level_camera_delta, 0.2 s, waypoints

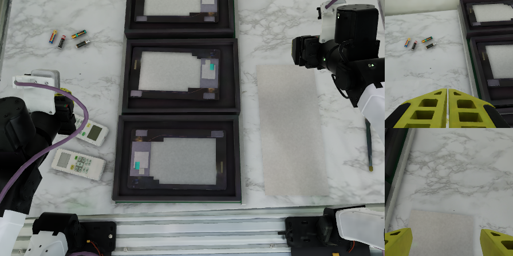R 257 672 410, -6 72 69, 99 -1 10, 59. L -285 637 280, 7 50 87, 100 3 -10, 0. Camera 856, -2 95 30, 100 3 0

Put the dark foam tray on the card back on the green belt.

R498496495500498501501 L500500500
